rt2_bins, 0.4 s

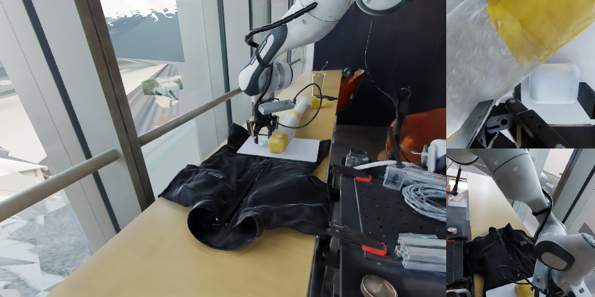R 647 -268 33, 0 0 -100, 62 78 0, 64. Camera 357 552 408, 47 -78 -42, -87 -48 -9

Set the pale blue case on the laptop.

0 129 128 127 128 128 128 187
